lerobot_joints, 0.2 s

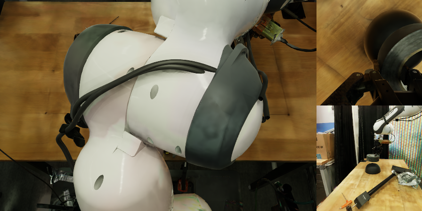R joints 19 15 -46 -113 19 124 -1, 555 -239 144, 7 4 -100, 60 80 7, 29. Camera 3 -22 817, 41 3 -91, 7 -100 0
{"j1.pos": 18.7, "j2.pos": 15.0, "j3.pos": -46.2, "j4.pos": -112.7, "j5.pos": 19.3, "j6.pos": 124.3, "j7.pos": -0.8, "grip.pos": 36}

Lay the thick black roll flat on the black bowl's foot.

{"j1.pos": 18.6, "j2.pos": 15.4, "j3.pos": -46.3, "j4.pos": -112.6, "j5.pos": 19.4, "j6.pos": 124.2, "j7.pos": -0.9, "grip.pos": 0}
